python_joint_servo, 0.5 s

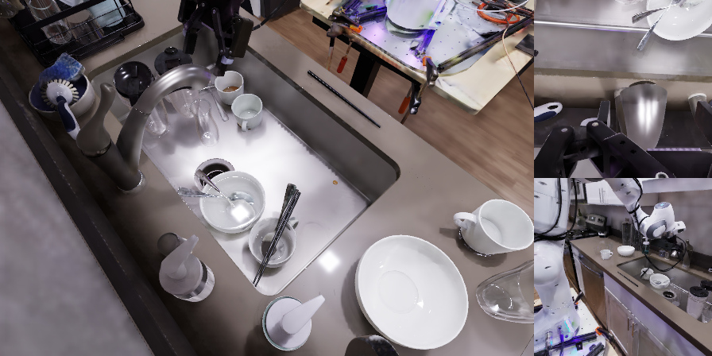R joints -16 17 13 -122 11 172 -18, 706 -49 172, 55 5 -83, -7 100 1, 80. Camera 903 339 536, -31 -34 -89, -74 67 0
arm.servo_j([-0.280, 0.292, 0.219, -2.121, 0.192, 2.996, -0.318])
arm.gripper.move(0.080)

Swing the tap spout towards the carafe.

arm.servo_j([-0.297, 0.385, 0.203, -2.054, 0.177, 3.045, -0.316])
